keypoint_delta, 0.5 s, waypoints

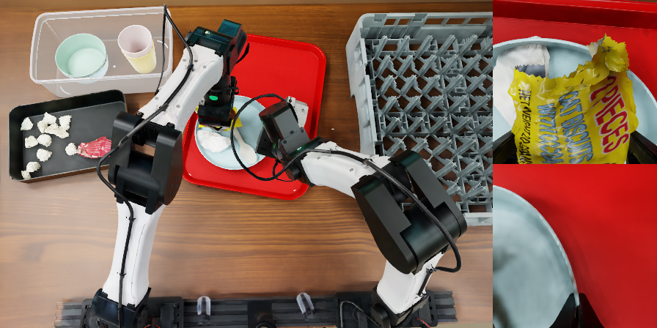R 62 891 366, -17 83 53, 93 31 -18, 3. L -59 854 404, -1 100 -5, 11 5 99, 65. Camera 914, 0 95 32, 100 0 0

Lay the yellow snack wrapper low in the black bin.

R500500500504502498496499500 L497479499502496506503504515
